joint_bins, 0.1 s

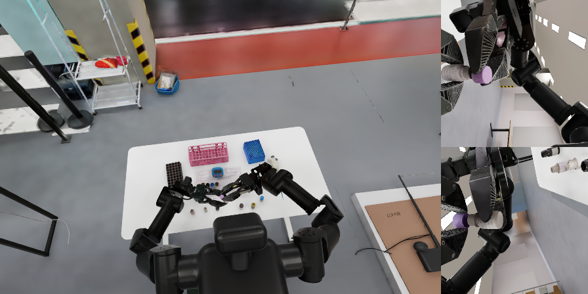R joints -37 -39 46 -97 132 -19 -74, 337 24 240, -40 91 -9, -89 -36 27, 20. L joints -27 33 -41 -79 42 -13 -88, 330 9 198, -41 -91 6, -91 41 -1, 21. Camera -100 46 1366, 54 -3 -84, -10 -99 -3

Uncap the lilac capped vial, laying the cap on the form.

134 120 124 116 125 128 144 20 135 136 129 118 127 128 142 21
